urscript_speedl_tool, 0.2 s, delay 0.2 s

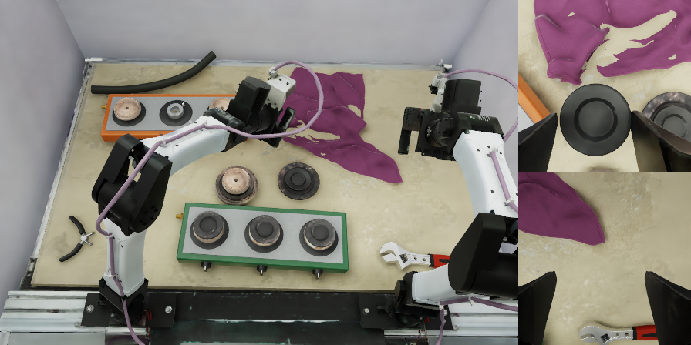R 389 799 510, 8 84 54, 99 0 -16, 87. L 43 843 610, 48 62 62, 79 0 -61, 69. Camera 962, 1 87 49, 100 -1 0

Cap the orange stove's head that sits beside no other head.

speedl(in_tool([0.000, 0.000, 0.000, 0.00, 0.00, 0.00]), a=5) # right
rq_move(1) # right
speedl(in_tool([0.078, -0.007, 0.118, 0.02, -0.01, -0.04]), a=5) # left
rq_move(91) # left
